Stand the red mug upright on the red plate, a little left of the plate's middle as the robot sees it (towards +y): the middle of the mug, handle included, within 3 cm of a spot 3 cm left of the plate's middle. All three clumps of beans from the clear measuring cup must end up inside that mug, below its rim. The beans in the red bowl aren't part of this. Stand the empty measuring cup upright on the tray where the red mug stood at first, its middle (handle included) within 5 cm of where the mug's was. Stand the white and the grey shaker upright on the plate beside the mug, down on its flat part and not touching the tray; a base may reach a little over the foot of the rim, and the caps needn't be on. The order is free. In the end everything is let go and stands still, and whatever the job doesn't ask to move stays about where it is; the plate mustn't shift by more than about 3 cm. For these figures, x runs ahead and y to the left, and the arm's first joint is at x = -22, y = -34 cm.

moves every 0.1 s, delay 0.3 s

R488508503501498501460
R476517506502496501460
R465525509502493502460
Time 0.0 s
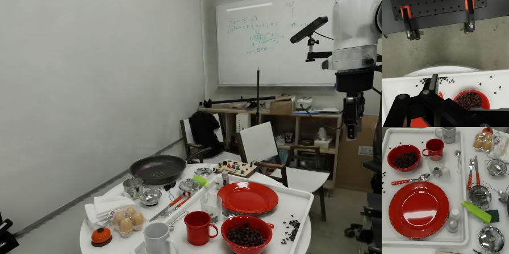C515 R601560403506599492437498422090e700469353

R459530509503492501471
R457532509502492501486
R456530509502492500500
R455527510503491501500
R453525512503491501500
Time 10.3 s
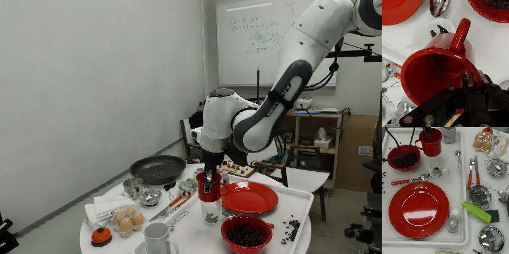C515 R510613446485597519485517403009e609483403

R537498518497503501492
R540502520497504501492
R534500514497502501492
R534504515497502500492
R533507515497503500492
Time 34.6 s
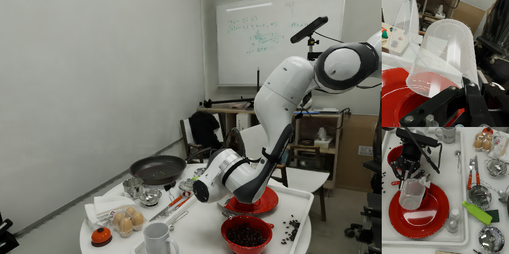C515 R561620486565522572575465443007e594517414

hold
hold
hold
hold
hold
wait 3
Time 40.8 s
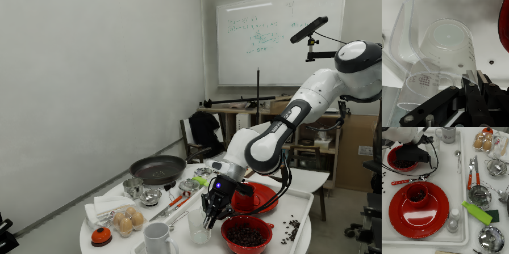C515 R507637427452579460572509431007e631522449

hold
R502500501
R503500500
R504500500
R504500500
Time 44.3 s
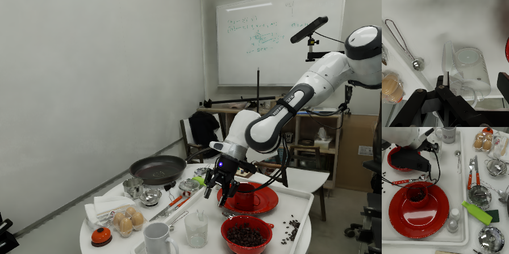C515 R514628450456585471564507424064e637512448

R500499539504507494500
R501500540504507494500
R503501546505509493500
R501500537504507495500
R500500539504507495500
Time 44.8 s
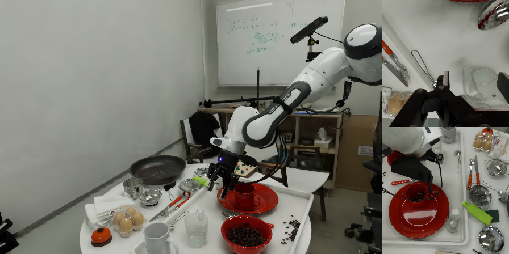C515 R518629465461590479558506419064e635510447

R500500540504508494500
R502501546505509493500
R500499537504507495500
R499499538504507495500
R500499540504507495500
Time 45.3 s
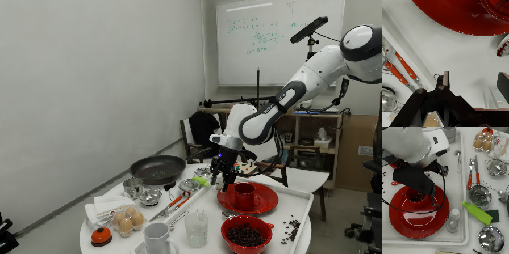C515 R521631480467594488551507414064e633510445

R501500546504508494500
R498500537503507496500
R496502538503507496500
R495504540503507496500
R496507543504508496500
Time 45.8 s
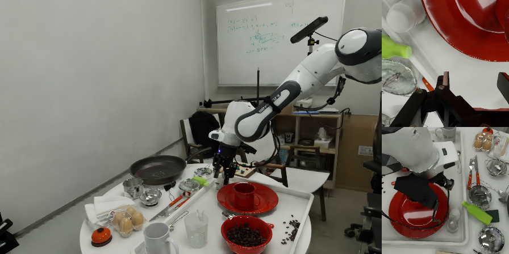C515 R525631495474597496543508410064e629511444

R493507537503506497500
R492508533503506498500
R491507529502505498500
R491507526502504498500
R490505523502503499500
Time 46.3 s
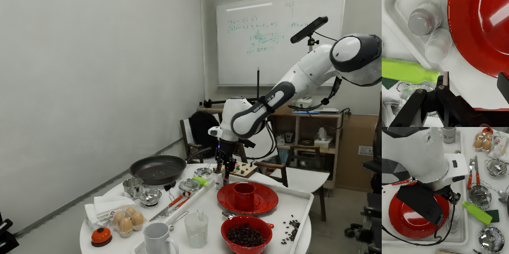C515 R529631509481598503536509407064e625514444

R489505520502503500500
R489505516
R489505514501502500500
R489504513
R489504512501502500500
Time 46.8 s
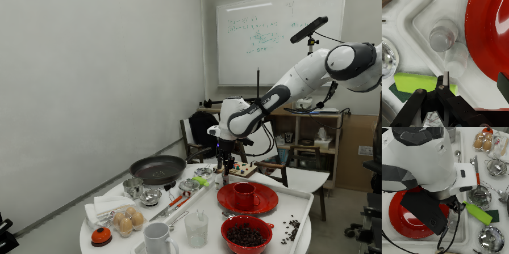C515 R531632517485599506531510406064e623518444

R488503512
R488503509
R488503506
R488503503
R488503502
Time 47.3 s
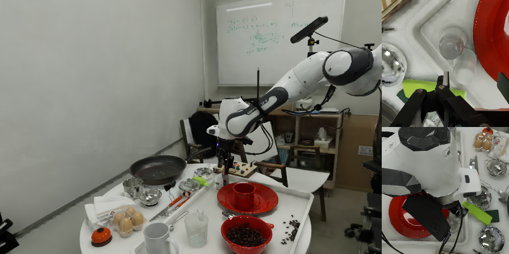C515 R531632522488599508529511405064e621522444

R488503501
R488503501
R489502500
R492502501
R496501501
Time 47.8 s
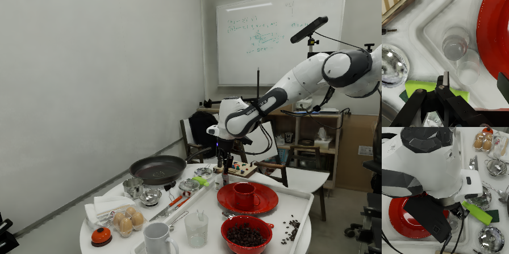C515 R531633523487599508528511405064e621523444

R500500502
R502499502
R502499501
hold
hold
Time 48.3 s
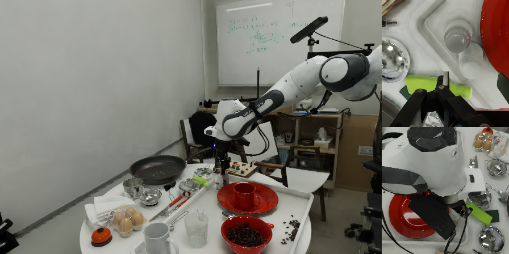C515 R528633523486599508528512405064e619525443

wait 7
R500500498
R500500498
R500500498
hold
hold
hold
R500511499
R500520499
R499526500
R497522502
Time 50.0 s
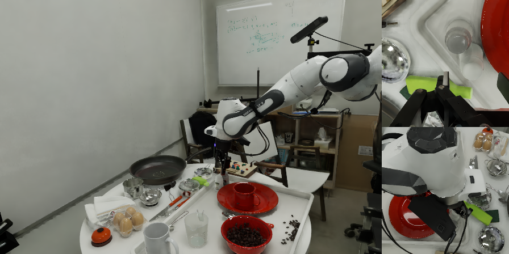C515 R528633523486599508529511405064e619526443

R495519505
R493515509504500501500
R492513510504500501500
R492512511504500501500
R491512511505500501500
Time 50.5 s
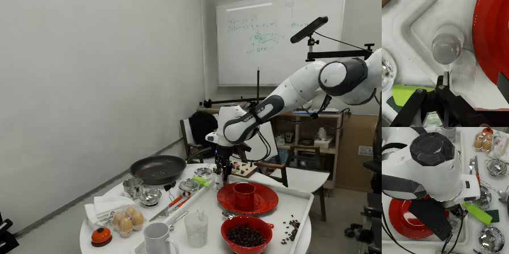C515 R530641520487599505529508405064e619529443

R491512511505500501500
R491512510505500500500
R492511510505500500500
R492508511505500500500
R492505511505500500500
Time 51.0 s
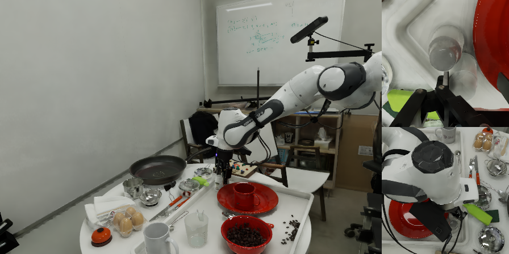C515 R529645520487599504529508405064e618532443

R493502511505500500500
R493501511505500500500
R494501511505500500500
R494501510504500500500
R494502508504500500500
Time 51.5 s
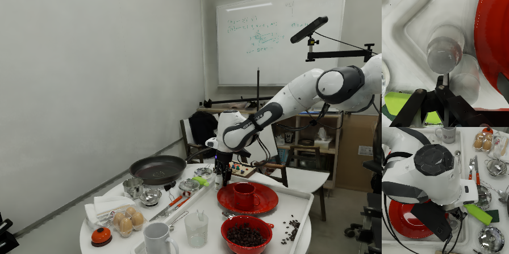C515 R529647520487599505529508405064e617535443

R495502506
R497502504
R500501502
R502500501
R502499501
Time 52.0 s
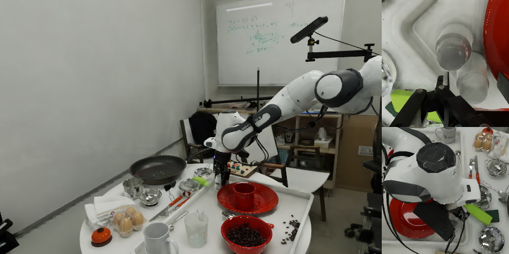C515 R527647522487599508529511405064e616536442

R502498500
R502498499
R502499499
R502499499
R502499499
R501499498
R501499498
R501499498
R501499498
R501499498
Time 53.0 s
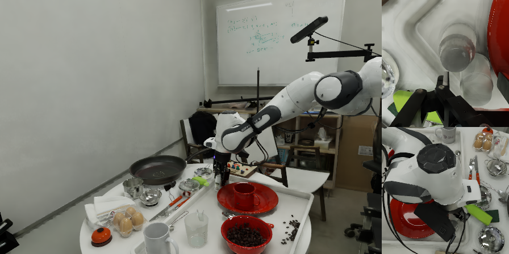C515 R527647523487599509529513405064e616537442

R501499498
R501499498
R501499498
R501499498499500500460
R501499498500500500460
R501499499500500500460
R501499499500500500460
R500500500500500500460
R500501500500500500460
R499501501500500500460
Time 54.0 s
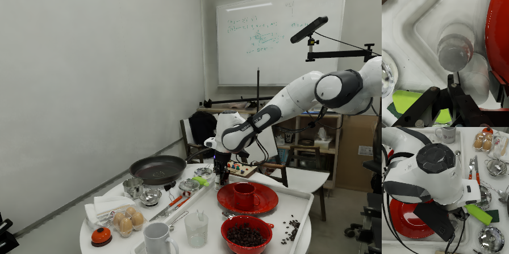C515 R527647522487599508529512405041e616537442

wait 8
R499477502
R498454503
R511450497
R528455487498500498490
R540469477496500497490
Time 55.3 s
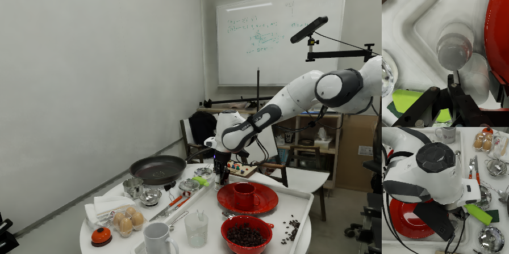C515 R527645523486599509528512405041e617535442

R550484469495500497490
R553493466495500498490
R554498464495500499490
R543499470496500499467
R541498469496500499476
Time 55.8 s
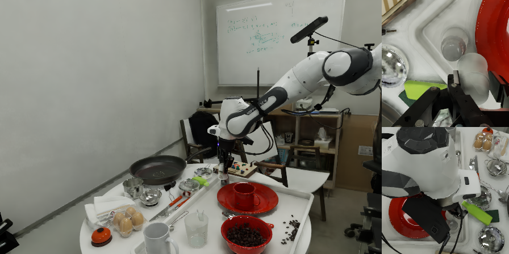C515 R534632521487599507529511405037e622520443

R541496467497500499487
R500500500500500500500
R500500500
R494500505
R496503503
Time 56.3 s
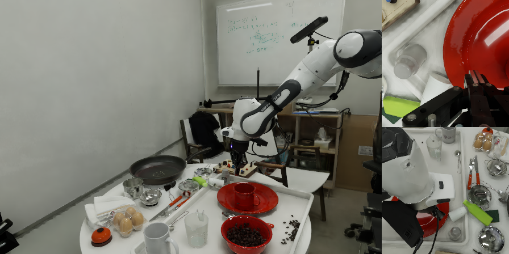C515 R547633513489599503529506405000e629509444

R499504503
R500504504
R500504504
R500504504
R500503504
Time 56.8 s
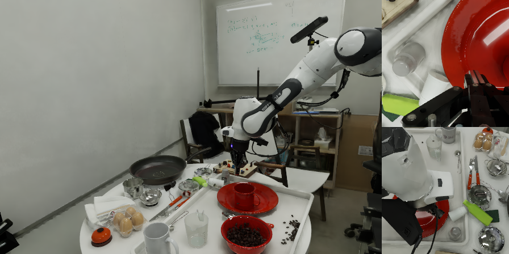C515 R546632513489599503530507405000e630508443

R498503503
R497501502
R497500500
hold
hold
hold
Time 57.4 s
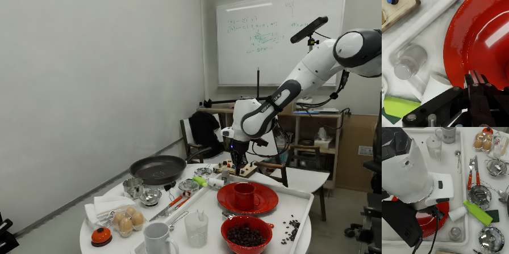C515 R547633514489599504529507405000e629508443

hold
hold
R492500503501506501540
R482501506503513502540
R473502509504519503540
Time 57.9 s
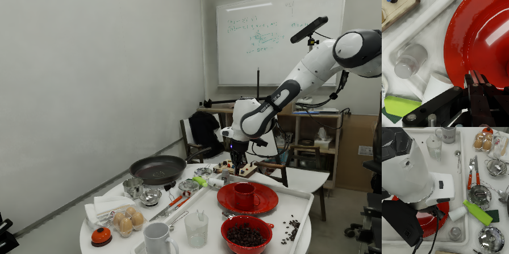C515 R546633514488599504528507404000e628509443

R467504509505522504540
R474505507504516503534
R477505508504515503522
R481505509503514503509
R483504510503515503500
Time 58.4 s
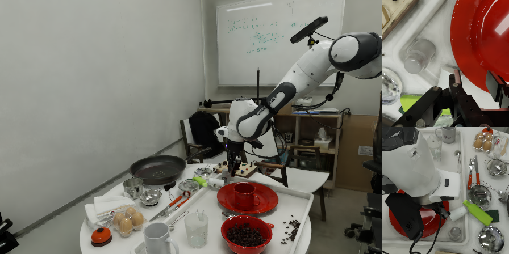C515 R540633516486599509514511402038e624510441

R488503508502511502500
R488503507502509501500
R489503506502508501500
R490503506502509501500
R490503506502509501500
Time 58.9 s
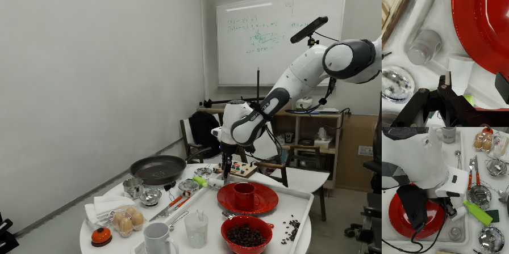C515 R533634518485598516496515401060e618514439

R490503506502509502500
R490503506502508502500
R492503505502507501500
R495503504501505501500
R497503503501503500500
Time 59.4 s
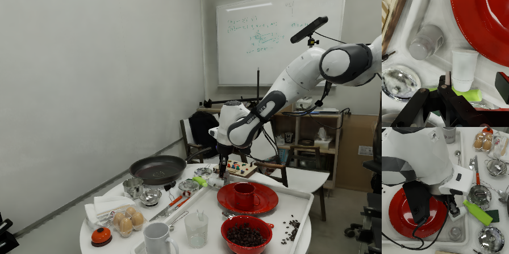C515 R529634519485597520486518403060e615516438

R499503503
R500503503
R501502503
R500502502
R500502501
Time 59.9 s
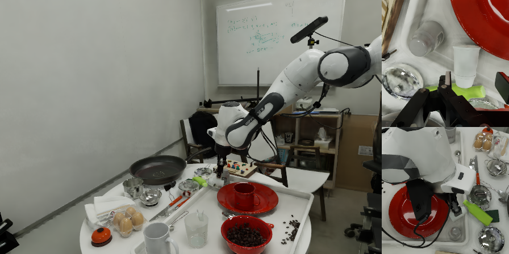C515 R527634520485597521483519403060e614517437

hold
hold
hold
hold
hold
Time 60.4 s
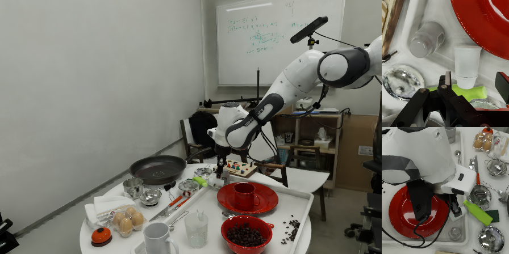C515 R527635520485597522482519404060e613518437

R499511503
R498521505
R496527506
R496523505
R495521506
R495516506500500500500
R496513506
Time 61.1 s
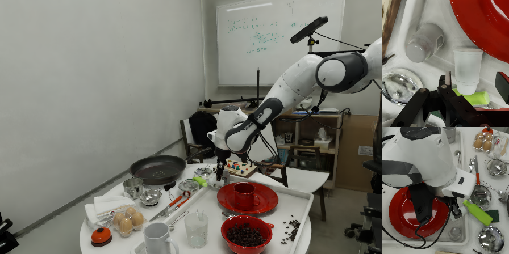C515 R527640521486597522481519404060e612522437

R497511505
R498510504
R499510503
R499510503
R499510502
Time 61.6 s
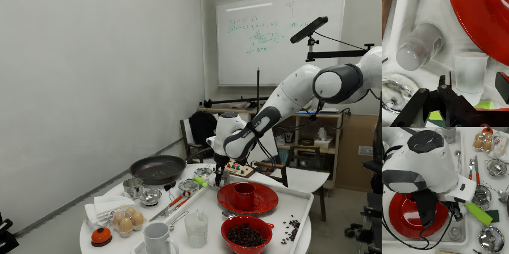C515 R525646522485596522480519404060e611530438

R499507502
R500504501
hold
hold
R502499500
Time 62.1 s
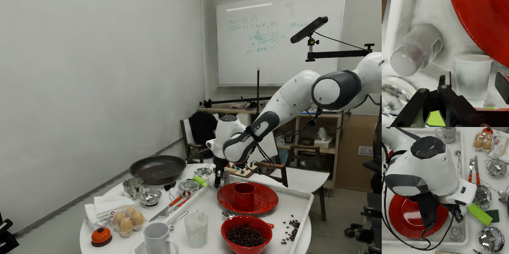C515 R524649523485596522480519404060e611534438

R502500499
hold
hold
hold
hold
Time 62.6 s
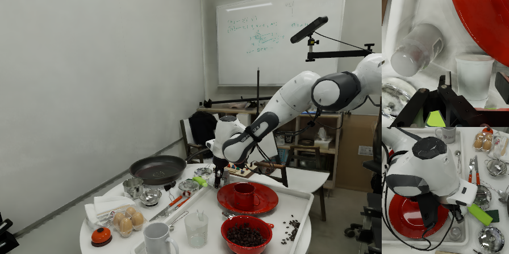C515 R525649523486596522480519404060e611535438

hold
R500500500500500501460
R500500500500501501460
R500500500500501501460
R500500500500500500460
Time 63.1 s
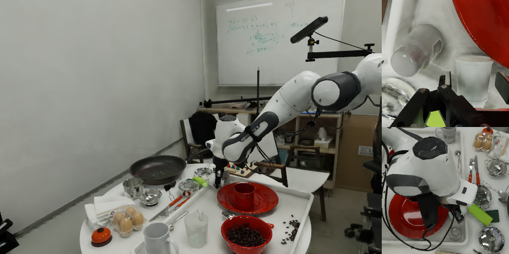C515 R525649523486597522481519404060e611535438

R500500500500500500460
R500500500500500500460
R500500500500500500460
hold
hold
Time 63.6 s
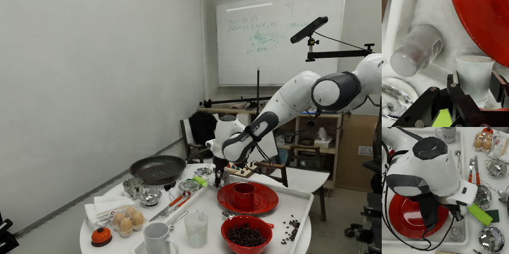C515 R525649523486597521481519404042e611534438

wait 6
R500477500
R500455500
R514451494499500498490
R529454485497500496490
R540466477495500494490
R551481472493500493490
R557491469493500492490
R560497468493499492490
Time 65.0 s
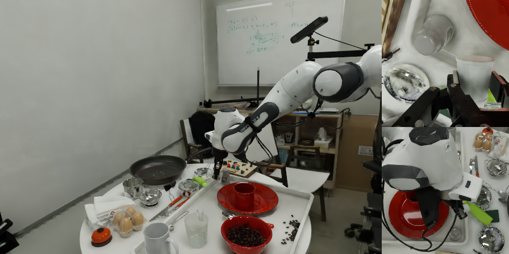C515 R525639525486596523481520404042e612527438

R560498467494499492490
R559496468494499493490
R557494468495499493490
R556493468495499493490
R556493467495498493490
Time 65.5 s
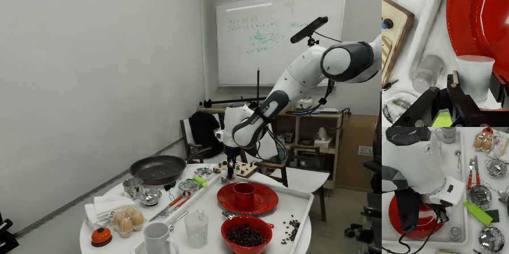C515 R541638518494599516482515403042e617513438

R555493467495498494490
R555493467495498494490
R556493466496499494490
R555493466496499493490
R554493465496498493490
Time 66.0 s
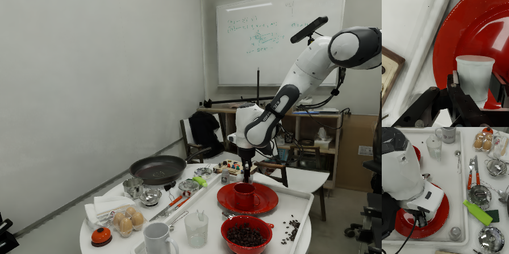C515 R559639510502600509483509402042e622504437

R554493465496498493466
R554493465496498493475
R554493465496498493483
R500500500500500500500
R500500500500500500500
